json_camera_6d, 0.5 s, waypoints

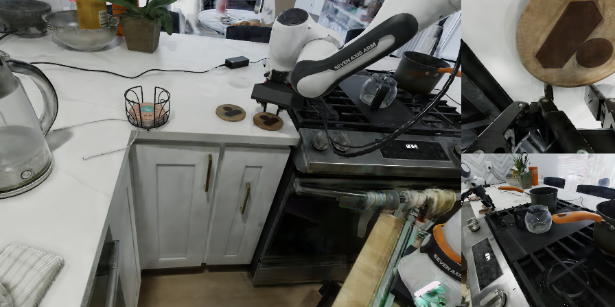R 138 -146 926, -1 49 87, -95 -27 13, 36. Camera 461, 14 -77 -62
{"arm": {"position": [0.138, -0.146, 0.926], "rotation": [-0.297, 0.831, -0.470, -0.955, -0.265, 0.135], "gripper": 0.036}}

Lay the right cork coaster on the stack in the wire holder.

{"arm": {"position": [0.123, -0.121, 0.894], "rotation": [-0.300, 0.839, -0.453, -0.954, -0.272, 0.128], "gripper": 0.035}}
